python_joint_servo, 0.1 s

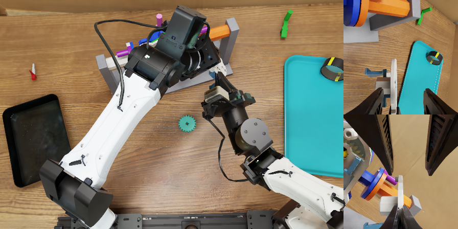R joints 36 76 24 54 21 -40, 352 -69 261, 96 26 6, 16 -76 64, 5. L joints -33 102 104 -49 10 -57, 386 -43 299, 46 -53 -71, 14 -75 65, 39. Camera 30 42 908, 33 2 -94, -2 -100 -2
right.servo_j([0.627, 1.328, 0.422, 0.947, 0.374, -0.698])
right.gripper.move(0.005)
left.servo_j([-0.575, 1.782, 1.815, -0.854, 0.181, -1.000])
left.gripper.move(0.039)

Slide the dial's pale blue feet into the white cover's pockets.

right.gripper.move(0.000)
left.servo_j([-0.581, 1.801, 1.784, -0.840, 0.188, -0.990])
